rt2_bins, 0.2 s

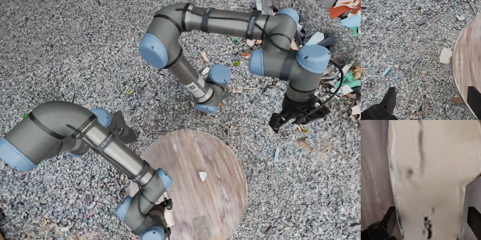R 480 -202 41, -21 1 -98, -6 -100 0, 87. L 374 392 336, 48 1 -88, 0 -100 -1, 88. Camera 358 -32 1057, -21 8 -97, 37 93 0

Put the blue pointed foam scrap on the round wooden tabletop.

0 132 128 144 128 128 128 1 128 128 128 128 128 128 0
